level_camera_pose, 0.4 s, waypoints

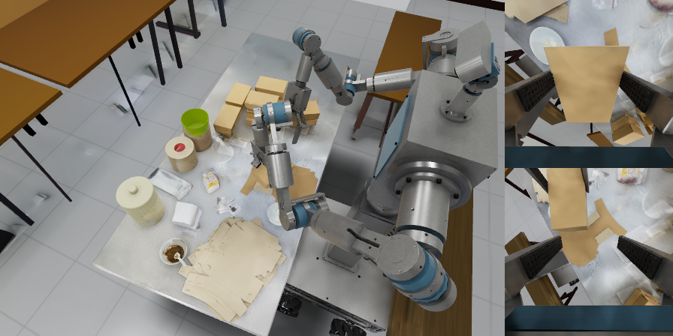R 128 874 731, -18 92 -35, -57 19 80, 92. L 55 941 599, 12 99 8, -60 1 80, 89. Camera 1105, 0 83 56, 100 0 0
R532718433482592465443519580092 L514735400512599508440501580089

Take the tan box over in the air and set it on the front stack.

R533723429481593468443516581093 L519734415512599509442500581085
